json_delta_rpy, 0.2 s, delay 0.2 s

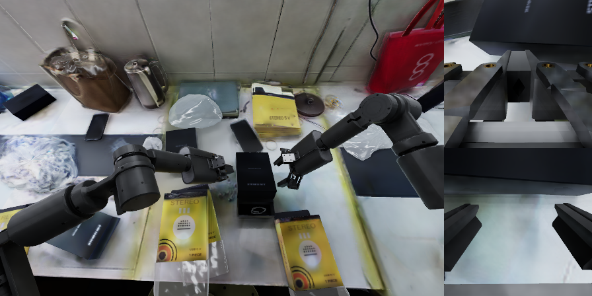R 511 -278 50, -6 33 -94, 100 3 -6, 68. L 511 -100 82, 27 -53 -80, -95 -28 -13, 0. Camera 288 -99 635, 49 4 -87, 4 -100 -3

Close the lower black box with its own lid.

{"right": {"position": {"x": -0.9, "y": 2.3, "z": -0.4}, "rotation": {"roll": -0.5, "pitch": 0.7, "yaw": -0.5}, "grip": 0.90}, "left": {"position": {"x": 0.8, "y": -1.3, "z": -6.1}}}
